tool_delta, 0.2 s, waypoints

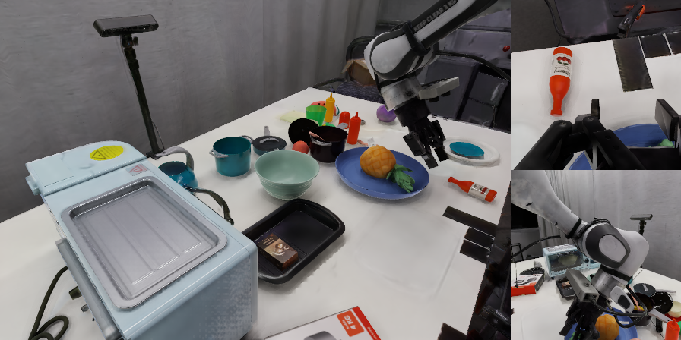R 457 397 652, 42 72 -55, -77 -3 -63, 58. Camera 498, -1 54 84, 100 1 0

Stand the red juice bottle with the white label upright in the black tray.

R482426516502517502500
